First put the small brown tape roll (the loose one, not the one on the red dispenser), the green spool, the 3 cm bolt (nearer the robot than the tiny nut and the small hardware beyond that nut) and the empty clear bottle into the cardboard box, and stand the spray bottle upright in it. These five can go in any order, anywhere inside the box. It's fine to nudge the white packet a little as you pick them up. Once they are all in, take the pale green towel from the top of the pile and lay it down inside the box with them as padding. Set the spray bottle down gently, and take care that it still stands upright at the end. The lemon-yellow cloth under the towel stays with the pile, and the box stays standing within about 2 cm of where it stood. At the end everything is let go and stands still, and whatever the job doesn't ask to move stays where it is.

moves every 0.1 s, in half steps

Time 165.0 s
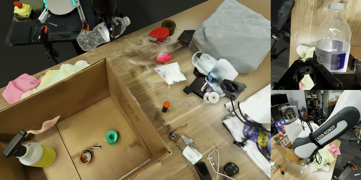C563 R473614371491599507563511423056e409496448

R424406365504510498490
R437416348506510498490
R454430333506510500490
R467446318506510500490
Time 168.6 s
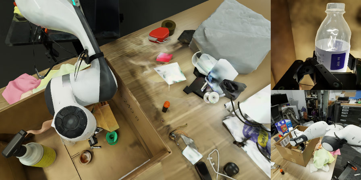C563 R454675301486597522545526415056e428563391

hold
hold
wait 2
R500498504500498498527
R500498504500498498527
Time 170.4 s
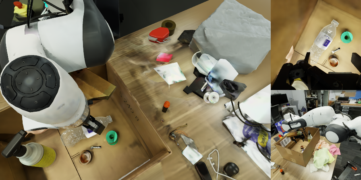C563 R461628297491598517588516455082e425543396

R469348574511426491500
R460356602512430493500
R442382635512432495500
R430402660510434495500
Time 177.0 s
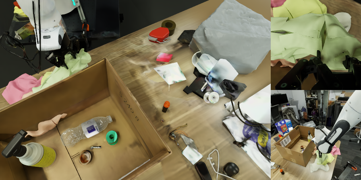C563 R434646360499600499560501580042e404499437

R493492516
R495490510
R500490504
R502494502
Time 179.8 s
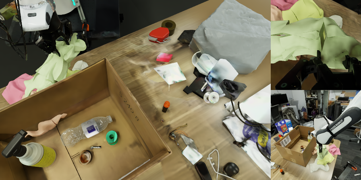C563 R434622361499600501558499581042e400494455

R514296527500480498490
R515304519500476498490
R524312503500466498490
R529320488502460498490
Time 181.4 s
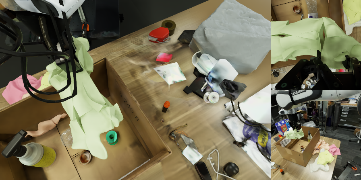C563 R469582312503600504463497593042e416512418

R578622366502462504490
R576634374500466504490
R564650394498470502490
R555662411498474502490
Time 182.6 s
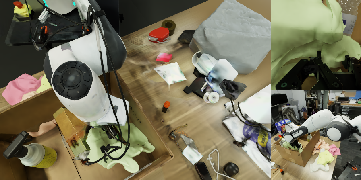C563 R476652298502600504442497581041e424544395

R458538572500494502490
R473510552500494502490
R486490537500494502490
R490486525498494500490
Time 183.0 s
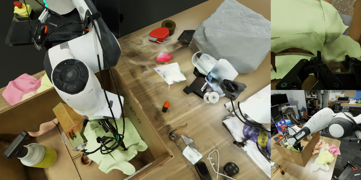C563 R472656304501600505441496581041e422539397

R493490520498494500490
R493494518
R493498518
R493500514
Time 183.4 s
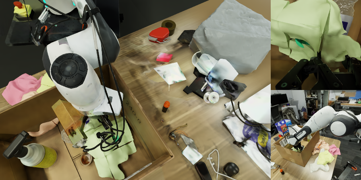C563 R472655305501600504440497580041e421537398

R496502508
R498502502
hold
R502502496
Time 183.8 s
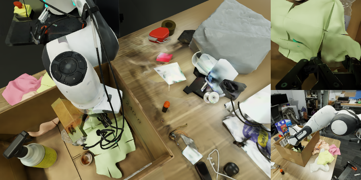C563 R471655306501600504439497579041e421536398

R502502496
R502502496
R502502496
R502502496
R502502496
R502502496
R502502496
R502502496500500500540
R502502496500500500540
R502502496500500500540
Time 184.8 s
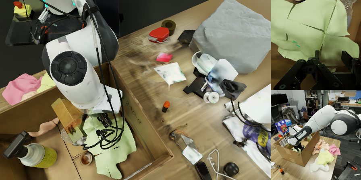C563 R471655306501600504439497579053e421536398

R502502496500500500536
R502460498500500500528
R502418498500500500519
R504364498502502502510
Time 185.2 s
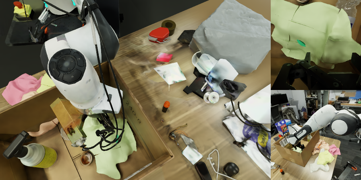C563 R472651304501600503439499579083e421534399

R502320504
R503294514504508502500
R505288524504514500500
R496308564506526500500
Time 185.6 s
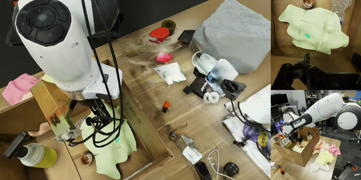C563 R473622303500600502441499580084e419525405

R490330602506536500500
R475372649506544500500
R459406686506548500500
R441440715504550500500
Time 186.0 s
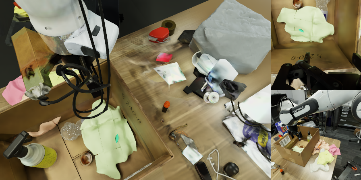C563 R472601317501600503456498590084e415511419

R428462728502552502500
R422478732498552500500
R418488733496554500500
R423496722494552498500
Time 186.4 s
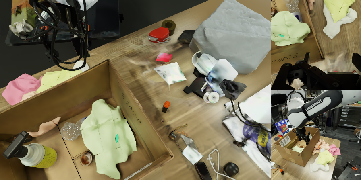C563 R464597341499600504474496596084e408498440

R427500710492550498500
R449502653492538496500
R466500600494526496500
R483500553496516494500
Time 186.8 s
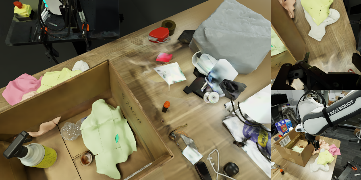C563 R456597364498600501490499600084e401493463

R494502528498512494500
R501502516500510494500
R503502514500510494500
R501498512500508496500
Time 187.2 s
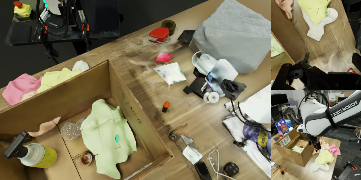C563 R455598367499600501494499600084e400493465

R500496508
R500494506
R500496504
hold
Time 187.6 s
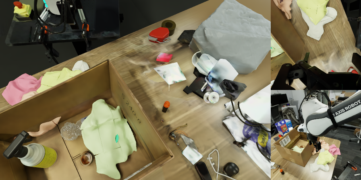C563 R455597368500600500496500600084e399493467

hold
hold
hold
hold
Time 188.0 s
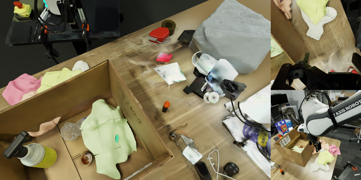C563 R455597368500600500496500600084e399493467

hold
hold
hold
hold
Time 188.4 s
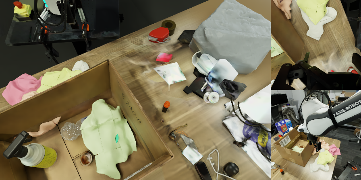C563 R455597368500600500496500600084e399493467

hold
hold
hold
hold
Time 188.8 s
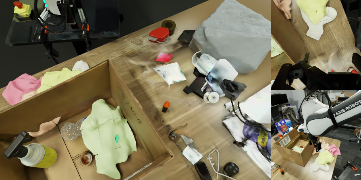C563 R455597368500600500496500600084e399493467

hold
hold
hold
hold
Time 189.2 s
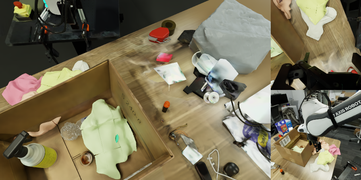C563 R455597368500600501496499600084e399493467

done
